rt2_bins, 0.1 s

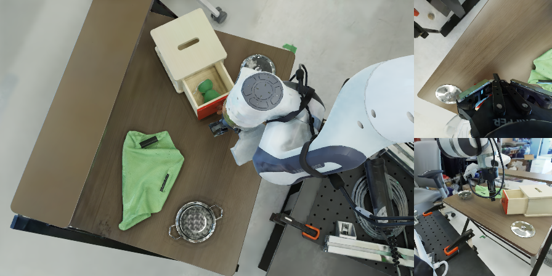R 571 1 74, 14 -1 -99, 57 82 7, 0. Camera 499 255 1102, 10 -19 -98, -89 -46 0

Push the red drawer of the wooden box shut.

0 136 123 127 128 128 128 254
